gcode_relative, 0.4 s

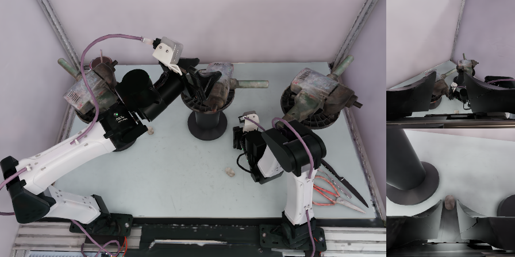R 379 -149 21, 92 25 -30, 26 -96 1, 40. L 292 -19 461, 75 -64 17, -66 -74 14, 75. Camera -192 -49 967, 52 8 -85, 8 -100 -4

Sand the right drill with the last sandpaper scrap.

T1 G91 G1 X-33.5 Y12.8 Z21.5 A-2.5 B5.5 C5.6 S39.8
T2 G91 G1 X0.0 Y0.0 Z0.0 A0.0 B0.0 C0.0 S74.9
